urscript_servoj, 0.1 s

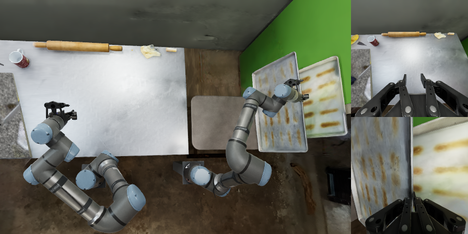R joints -119 -110 -83 -44 44 -42, 462 -981 386, -2 -82 -58, -1 -58 82, 7. L joints -46 -54 -110 -87 71 40, 372 404 418, 45 -2 -89, 0 -100 2, 46. Camera 158 5 1632, 15 -14 -98, -2 -99 14
servoj([-2.0759, -1.9160, -1.4530, -0.7701, 0.7612, -0.7413]) # right
rq_move(233) # right
servoj([-0.7965, -0.9392, -1.9277, -1.5104, 1.2355, 0.7026]) # left
rq_move(121) # left

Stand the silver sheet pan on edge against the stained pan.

servoj([-2.0921, -1.9306, -1.4263, -0.7814, 0.7840, -0.7467]) # right
rq_move(255) # right
